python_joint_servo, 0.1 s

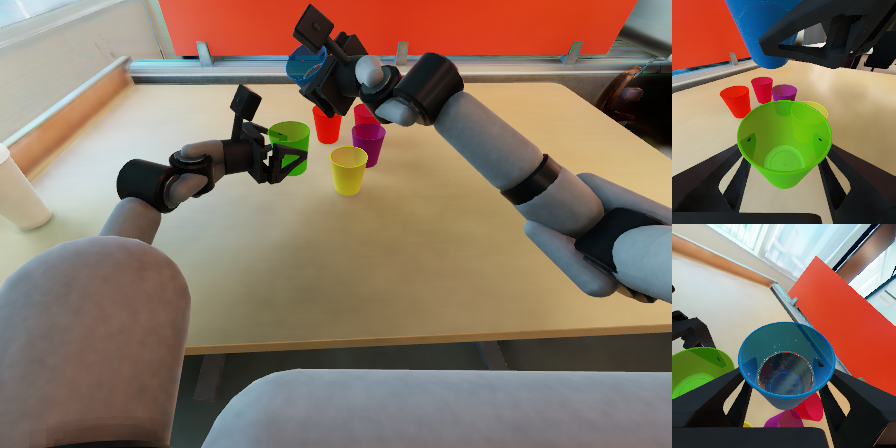R joints -39 19 -36 -116 4 43 -15, 622 95 221, 73 63 -26, 65 -50 58, 69. L joints 3 41 11 -130 37 33 -42, 564 141 113, 59 -78 -21, -80 -60 1, 69. Torso joints 438. Base. Camera 64 56 424, 69 0 -72, 1 -100 1
right.servo_j([-0.681, 0.330, -0.635, -2.023, 0.070, 0.752, -0.261])
right.gripper.move(0.069)
left.servo_j([0.044, 0.713, 0.191, -2.275, 0.640, 0.583, -0.737])
left.gripper.move(0.069)
torso.move(0.438)
base.move(0.000, 0.000, 0.000)

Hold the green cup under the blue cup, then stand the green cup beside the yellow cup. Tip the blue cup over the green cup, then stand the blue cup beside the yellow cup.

right.servo_j([-0.620, 0.300, -0.565, -2.060, 0.152, 0.819, -0.234])
right.gripper.move(0.063)
left.servo_j([0.041, 0.725, 0.188, -2.273, 0.647, 0.579, -0.732])
left.gripper.move(0.064)
